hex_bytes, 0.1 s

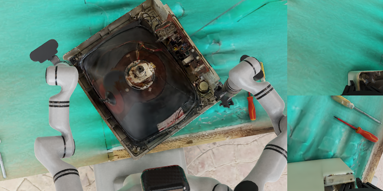R 399 1335 87, 4 97 -22, 56 -21 -80, 18. L -183 1352 229, -6 96 28, 82 -11 56, 18. Camera 1449, 8 99 8, 100 -8 0

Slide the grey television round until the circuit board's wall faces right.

81680280B800800800BA98067FB8217F07F381C7DD
